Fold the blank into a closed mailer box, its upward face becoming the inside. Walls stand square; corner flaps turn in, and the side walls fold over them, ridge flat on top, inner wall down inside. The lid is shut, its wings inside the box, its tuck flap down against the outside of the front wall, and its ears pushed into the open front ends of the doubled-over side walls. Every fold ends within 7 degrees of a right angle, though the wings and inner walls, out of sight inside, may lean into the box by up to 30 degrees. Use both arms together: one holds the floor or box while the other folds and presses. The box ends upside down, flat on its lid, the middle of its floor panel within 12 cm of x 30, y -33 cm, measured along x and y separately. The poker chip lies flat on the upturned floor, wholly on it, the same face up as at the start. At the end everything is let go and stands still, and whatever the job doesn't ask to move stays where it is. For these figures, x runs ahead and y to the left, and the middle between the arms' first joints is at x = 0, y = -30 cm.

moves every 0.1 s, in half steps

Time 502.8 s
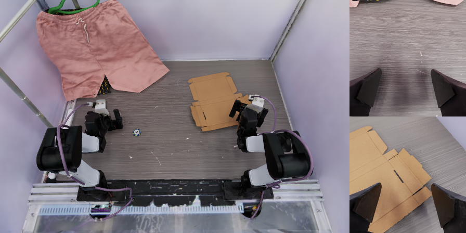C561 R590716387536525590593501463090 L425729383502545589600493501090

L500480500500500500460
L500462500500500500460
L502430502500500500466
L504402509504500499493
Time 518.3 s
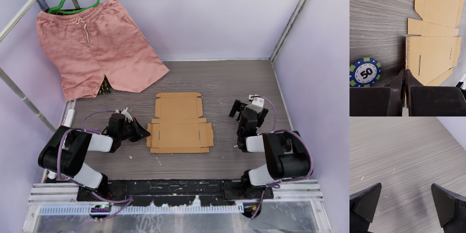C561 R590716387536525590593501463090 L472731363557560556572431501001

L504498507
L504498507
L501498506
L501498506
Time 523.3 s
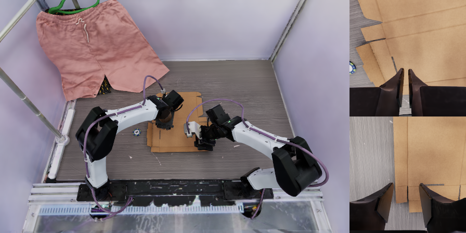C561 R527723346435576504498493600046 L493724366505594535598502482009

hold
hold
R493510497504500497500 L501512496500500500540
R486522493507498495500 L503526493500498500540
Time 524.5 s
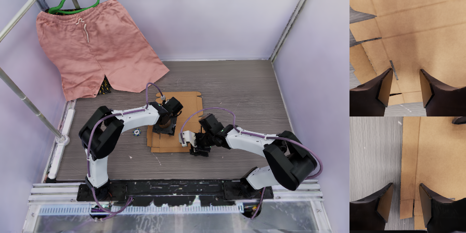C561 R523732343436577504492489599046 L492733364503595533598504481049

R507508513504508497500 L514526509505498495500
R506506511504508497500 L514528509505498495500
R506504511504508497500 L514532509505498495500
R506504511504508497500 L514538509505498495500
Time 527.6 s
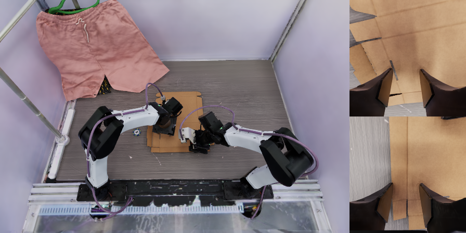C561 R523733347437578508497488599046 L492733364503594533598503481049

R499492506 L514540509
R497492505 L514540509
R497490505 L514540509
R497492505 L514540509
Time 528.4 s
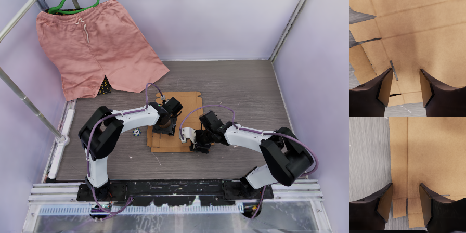C561 R524733347439579507496488599046 L492733364503594533598503481049

R491492504 L514540507
R491492504 L514540507
R491492504 L514540507
R493492504 L514540507
R493492504 L514540507
R493494504 L514540507
R493494504 L514540507
R493494504 L514540507
R493494504 L514540507
R493494504 L514540507
R493494504 L514540507
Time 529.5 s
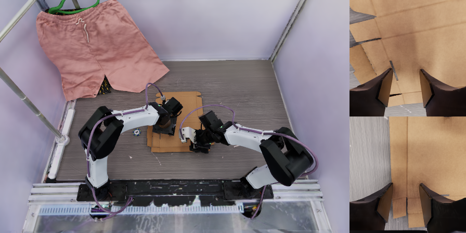C561 R524733347439579507496488599046 L492733364503594533598503481049

R493494504 L514540507
R494496503 L514540507
R494496503 L514540507
R496496503 L514540507
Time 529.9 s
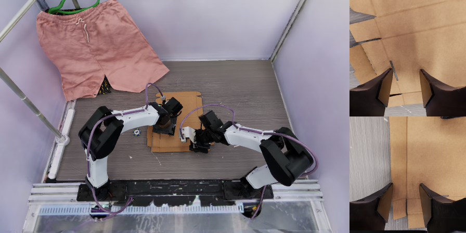C561 R523732347438578507496488599046 L492733364503594533598503481049

R498498502 L514540507
R499498504 L514540507
R501498504 L514540507
R501496504 L514540507
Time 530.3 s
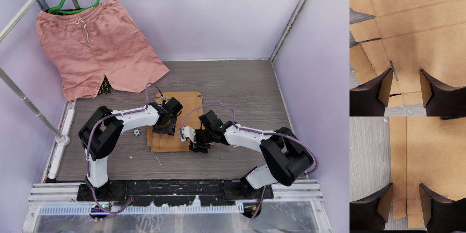C561 R523732347438578507496488599046 L492733364503594533598503481049

R500494502 L514540507
R500494502 L514540507
R500494502 L514540507
R502498502 L514540507
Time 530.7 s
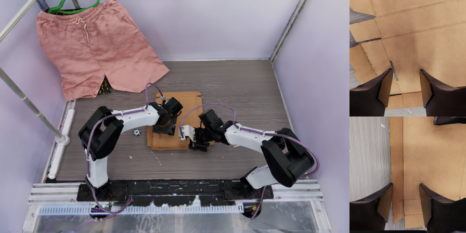C561 R521730349436576509497485599046 L492733364503594533598503481049

R508504498497500494500 L514540507
R513510493493500493500 L514540507
R517514493490500492500 L514540507
R521518492490500490500 L514540507
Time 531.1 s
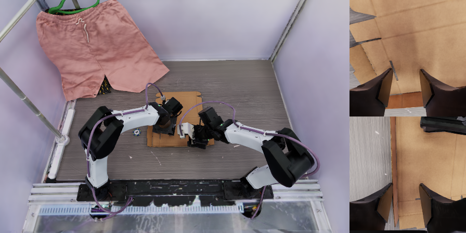C561 R520727352434574512497482598046 L492733364503594533598503481049

R521522494480500490500 L514540507
R523528491471498487500 L514540507
R524532489465498487500 L514540507
R527534480461496487500 L514540507
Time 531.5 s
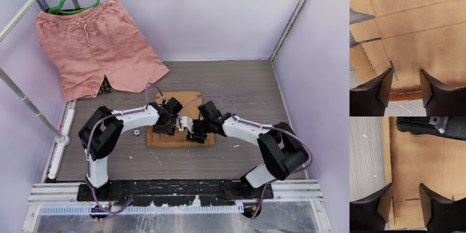C561 R519726358434574511499484599046 L492733364503594533598503481049

R528536466463496487500 L514540507
R530536455467496486500 L514540507
R529536449471496487500 L514540507
R528534448473496487500 L514540507
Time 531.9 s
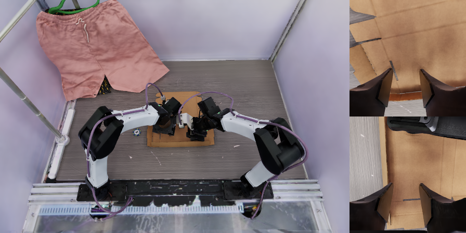C561 R519726359434575507498489599046 L492733364503594533598503481049

R527534452475496489500 L514540507
R528534454475496489500 L514540507
R526532454475498489500 L514540507
R526530456477498488500 L514540507
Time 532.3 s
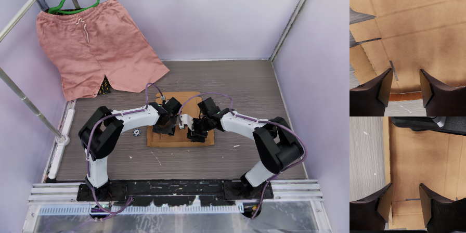C561 R520728358435576504497492600046 L492733364503594533598503481049

R521524463482498489500 L514540507
R518520468484498491500 L514540507
R515516475487500494500 L514540507
R511510484493500495500 L514540507
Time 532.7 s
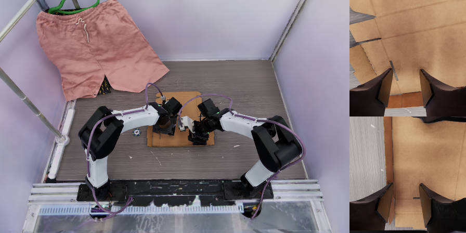C561 R522730354437578499496499600046 L492733364503594533598503481049

R504504491 L514540507
R503502493 L514540507
R501502496 L514540507
L514540507
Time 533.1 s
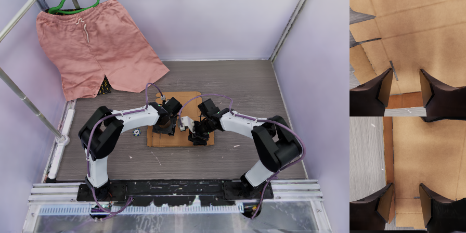C561 R522730354438578498496499600046 L492733364503594533598503481049

L514540507
L514540507
L514540507
L514540507
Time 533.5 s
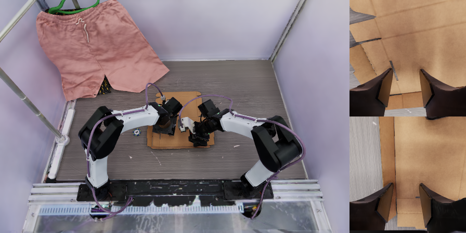C561 R523731353438578498496500600046 L492733364503594533598503481049

R501496504 L514540507
R501496504 L514540507
R501496504 L514540507
R501498504 L514540507
R499498504 L514540507
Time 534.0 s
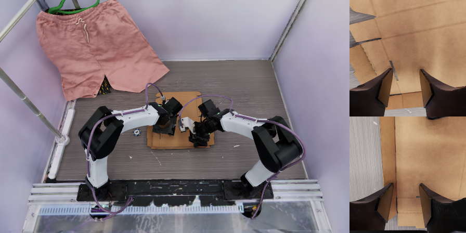C561 R523731353438579498496500600046 L492733364503594533598503481049

R499498504 L514540507
R499498504 L514540507
R501484504 L514540507
R501470504 L514540507
R499464494509502502500 L514540507
R496462489517502503500 L514540507
R496472478529502502500 L514540507
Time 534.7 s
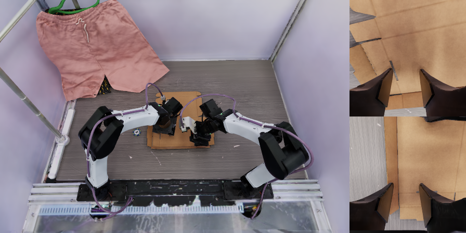C561 R524726351438578502496495600046 L492733364503594533598503481049

R497488466531500502500 L514540507
R497500474529502500500 L514540507
R493508497525504501500 L514540507
R488512513521506502500 L514540507
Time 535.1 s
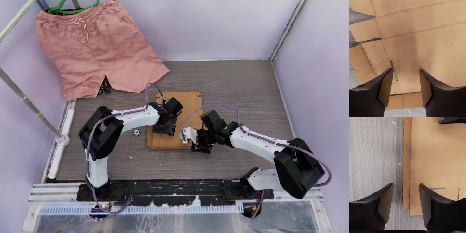C561 R525726345438578510494484599046 L492733364503594533598503481049

R489518514517506503500 L514540507
R489514514515504503500 L514540507
R487510517513504506500 L514540507
R485508517512502508500 L514540507
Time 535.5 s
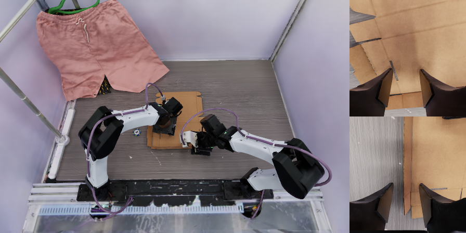C561 R525729345439578513496480598046 L492733364503594533598503481049

R485510515511502506500 L514540507
R486508513509502506500 L514540507
R486504513507502505500 L514540507
R486500513505502505500 L514540507
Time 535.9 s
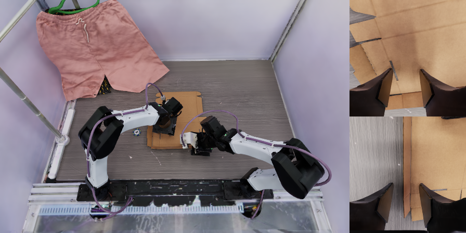C561 R525730345438577516496477597046 L492733364503594533598503481049

R488500513505502503500 L514540507
R488500511 L514540507
R490502510 L514540507
R489502508 L514540507
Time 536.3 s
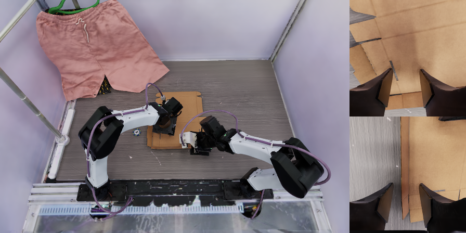C561 R524730346438577517497476597046 L492733364503594533598503481049

R493500505 L514540507
R496500503 L514540507
L514540507
L514540507
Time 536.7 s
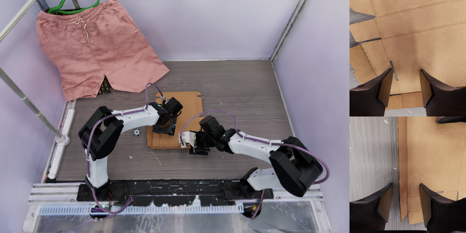C561 R523730347437576518497475597046 L492733364503594533598503481049

L514540507
L514540507
R502500500494498499460 L514540507
R503500504488498500460 L514540507
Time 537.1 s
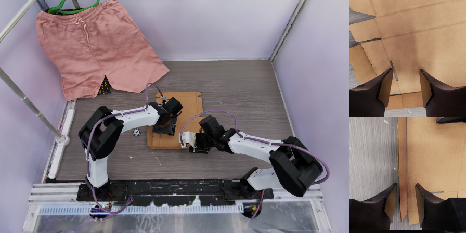C561 R523730346438576517497476597018 L492733364503594533598503481049

R501498506480498500468 L514540507
R497494507474498501500 L514540507
R498496500467496500500 L514540507
R498496502465496501500 L514540507
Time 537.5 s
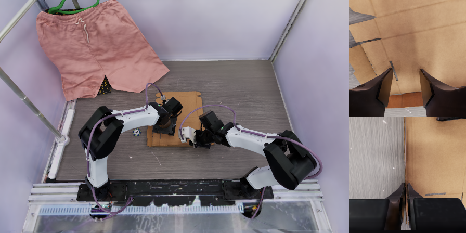C561 R523731348438578509498487599002 L492733364503594533598503481049

R498496502467496500500 L514540507
R498496502467496500500 L514540507
R498496500473496499500 L514540507
R498496500476496501500 L514540507
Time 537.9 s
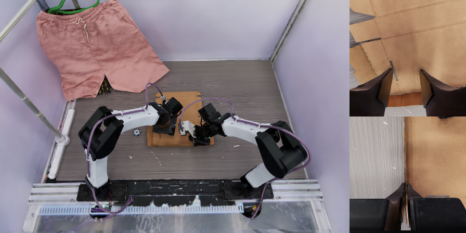C561 R523731348439579497498502600002 L492733364503594533598503481049

R498496498484496501500 L514540507
R498496498488496502500 L514540507
R498496498494496501500 L514540507
R498496498494496503500 L514540507
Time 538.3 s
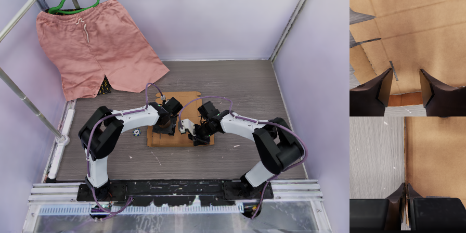C561 R523731348439579493497506600002 L492733364503594533598503481049

R498496498 L514540507
R498496498 L514540507
R498496498 L514540507
R497496496 L514540507
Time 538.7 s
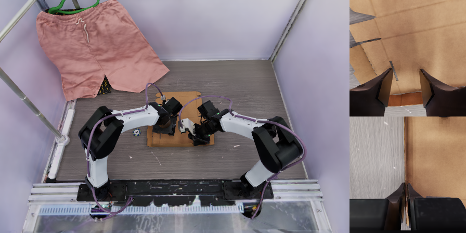C561 R523731348439579492497508600002 L492733364503594533598503481049

R497496496 L514540507
R497496496 L514540507
R497496496 L514540507
R498496498 L514540507
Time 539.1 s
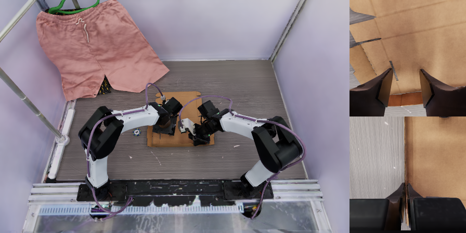C561 R523731348439578491497508600002 L492733364503594533598503481049

R498496498 L514540507
R498496498 L514540507
R498496498 L514540507
R498496498 L514540507
R498496500 L514540507
R498496500 L514540507
R498496500 L514540507
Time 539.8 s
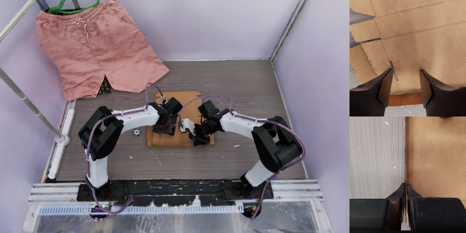C561 R523731348438578491496508600002 L492733364503594534598503481049

R496496501 L514540507
R496496501 L514540507
R496496499 L511540506
R498496498 L511540506
R498496498 L511540506
L511540506
R498492500500502500540 L511540506
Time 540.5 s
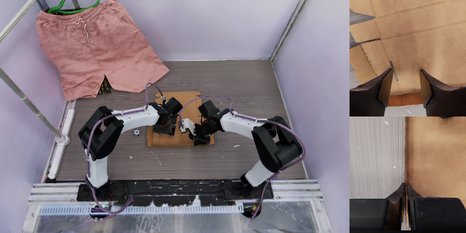C561 R523731348438578491495508600005 L492733364504594534598503481049

R498486502502502500540 L511540506
R499472506506504499532 L511540506
R505462513511504496500 L511540506
R507464515513504493500 L511540506
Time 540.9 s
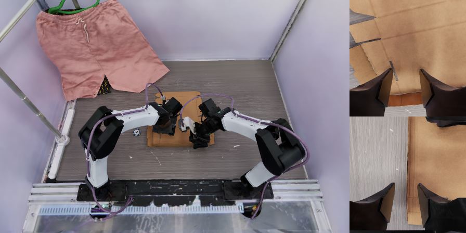C561 R522726348435576491494507600040 L492733364504594534598503481049

R509470513511504492500 L513540506
R514490507506506491500 L513540506
R515504505504506489500 L511540506
R515508505504506489500 L511540506
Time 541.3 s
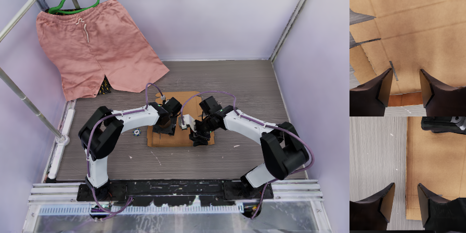C561 R521722349434575493494505600040 L492733364504594534598503481049

R513510506504506489500 L511540506
R514510507504506489500 L511540506
R514510507504506489500 L511540506
R514510507504506489500 L511540506
R511508506504504489500 L511540506
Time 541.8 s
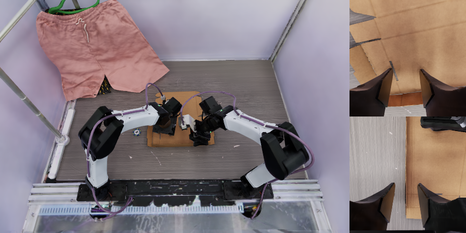C561 R522722349436576494495504600040 L492733364504594534598503481049

R509508504504504491500 L511540506
R507506503503502493500 L511540506
R505502503 L511540506
L511540506
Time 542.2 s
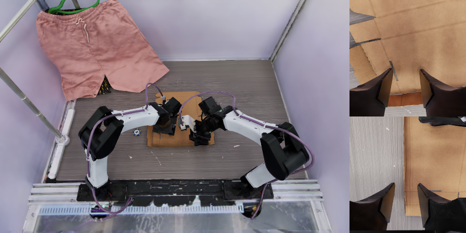C561 R523723350438579496496503600040 L492733364504594534598503481049

L511540506
L511540506
L511540506
R502486502502500502500 L511540506
R505470503504500501500 L511540506
R510464510507510503500 L511540506
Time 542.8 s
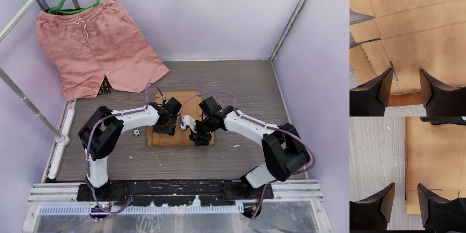C561 R524722349439579496497502600040 L492733364504594534598503481049

R512464518507518503500 L511540506
R520472531504544501500 L511540506
R531484543502568500500 L511540506
R538490560500592498500 L511540506
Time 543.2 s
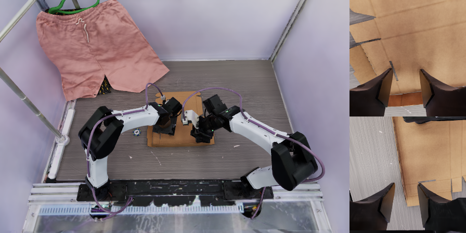C561 R526716352439578510515499599040 L492733364504594534598503481049

R543498571498606500500 L511540506
R534506601492614502500 L511540506
R527512627488620502500 L511540506
R520518653485622505500 L511540506
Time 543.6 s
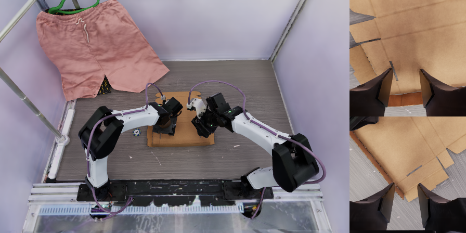C561 R532717363452582533561504579040 L492733364504594534598503481049

R510510675485622507500 L511540506
R507500678491618508500 L511540506
R507498670491612508500 L511540506
R511504637493596507500 L511540506
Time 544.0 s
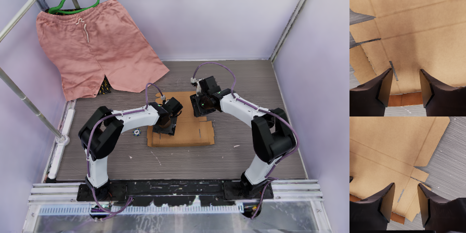C561 R531718387472584546592511537040 L492733364504594534598503481049

R517510607493582504500 L511540506
R521530565492560502500 L511540506
R520544541494542499500 L511540506
R519552525498526498500 L511540506
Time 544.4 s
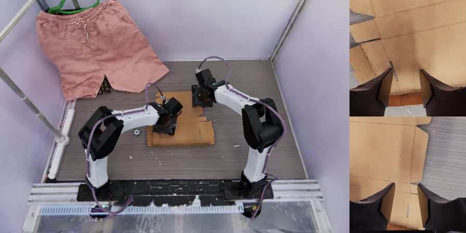C561 R532722395483586548599513510040 L492733364504594534598503481049

R516550521500516498500 L511540506
R514536520504512497500 L511540506
R514528518504508497500 L511540506
R515524513504508497500 L511540506
